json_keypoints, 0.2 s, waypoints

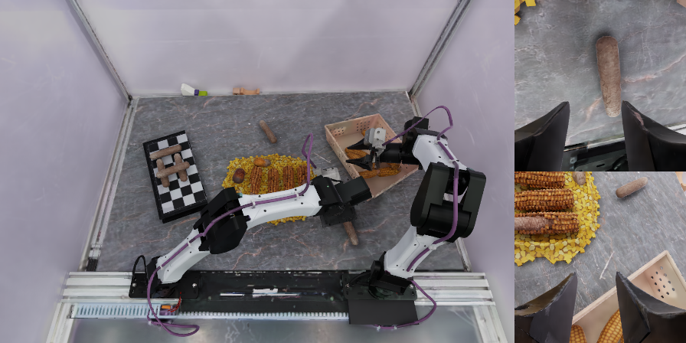R 362 -244 149, 28 91 -30, 93 -19 31, 37. L 184 -210 70, 32 -28 -90, 13 -93 33, 46. Camera -153 0 959, 49 4 -87, 1 -100 -4
{"right": {"points": [328.9, -354.1, 184.2, 335.6, -239.1, 139.9, 389.1, -249.8, 157.5]}, "left": {"points": [145.3, -176.2, 178.2, 188.4, -240.5, 80.6, 180.1, -178.7, 58.7]}}

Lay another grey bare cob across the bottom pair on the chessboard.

{"right": {"points": [328.9, -354.1, 184.4, 335.3, -239.1, 140.0, 389.6, -249.9, 157.8]}, "left": {"points": [139.4, -190.5, 173.4, 189.5, -252.5, 77.6, 177.3, -191.3, 54.8]}}
